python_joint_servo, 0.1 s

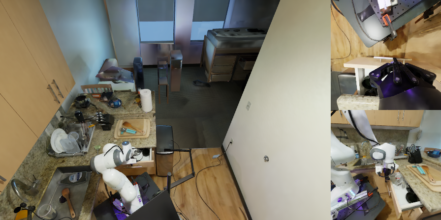R joints -85 -12 57 -163 18 150 -14, 282 -188 0, -8 2 -100, 54 84 -3, 0. Camera -611 77 1547, 58 -47 -67, -63 -78 0
arm.servo_j([-1.492, -0.203, 1.003, -2.840, 0.317, 2.624, -0.238])
arm.gripper.move(0.000)

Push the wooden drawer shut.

arm.servo_j([-1.491, 0.205, 0.757, -2.844, -0.334, 2.868, 0.311])
